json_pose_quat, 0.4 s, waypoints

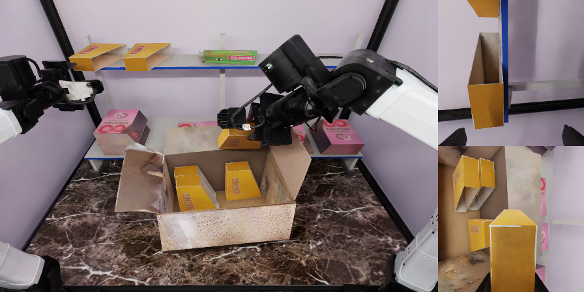R 250 -71 339, 53 44 -73, 79 5 61, 30. L 469 421 363, 98 -12 -14, -14 -2 -99, 85. Camera -173 0 653, 76 1 -65, 0 -100 -1
{"right": {"position": [0.250, -0.071, 0.339], "rotation": [0.074, 0.588, 0.720, 0.362], "gripper": 0.030}, "left": {"position": [0.469, 0.421, 0.363], "rotation": [0.425, -0.509, 0.557, -0.500], "gripper": 0.085}}

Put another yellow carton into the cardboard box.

{"right": {"position": [0.218, -0.071, 0.320], "rotation": [0.020, 0.603, 0.734, 0.312], "gripper": 0.029}, "left": {"position": [0.477, 0.426, 0.394], "rotation": [0.459, -0.454, 0.537, -0.543]}}
